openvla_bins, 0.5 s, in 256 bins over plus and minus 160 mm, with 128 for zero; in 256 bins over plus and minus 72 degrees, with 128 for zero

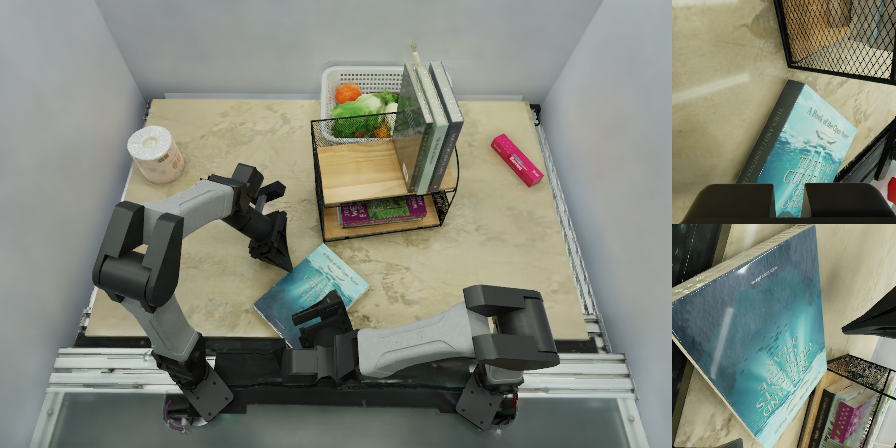R 7 171 887, -23 -32 92, -28 -88 -38, 68. L -105 96 942, 63 50 59, 75 -23 -62, 0. Camera 939, 1 -49 -87

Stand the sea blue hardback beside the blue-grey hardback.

128 128 129 128 128 128 234 128 128 128 128 128 128 0
